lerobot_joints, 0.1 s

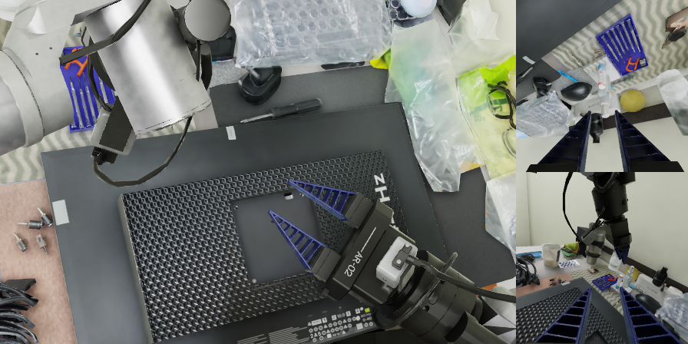R joints 8 -53 32 -110 6 -27 -70, 315 -95 185, 59 80 -1, 78 -57 25, 40. L joints -69 40 -62 -88 50 66 -136, 513 51 143, 40 -15 -90, 34 94 0, 35. Camera 150 193 847, 27 -35 -90, -10 -94 33
{"right_j1.pos": 8.1, "right_j2.pos": -53.2, "right_j3.pos": 32.3, "right_j4.pos": -110.4, "right_j5.pos": 6.1, "right_j6.pos": -27.3, "right_j7.pos": -69.9, "right_grip.pos": 39, "left_j1.pos": -68.7, "left_j2.pos": 40.0, "left_j3.pos": -61.5, "left_j4.pos": -88.0, "left_j5.pos": 50.3, "left_j6.pos": 65.7, "left_j7.pos": -136.3, "left_grip.pos": 34}

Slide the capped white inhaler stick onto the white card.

{"done": true}
